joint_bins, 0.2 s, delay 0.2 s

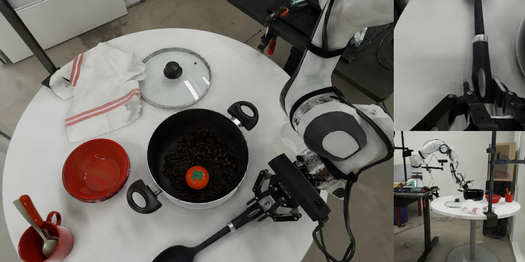R joints 13 57 11 -100 -120 147 -39, 640 229 22, 67 -15 -73, -21 -98 1, 29. Camera 819 209 663, -31 -33 -89, -73 69 0

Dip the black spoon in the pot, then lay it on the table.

129 128 127 128 128 128 127 0
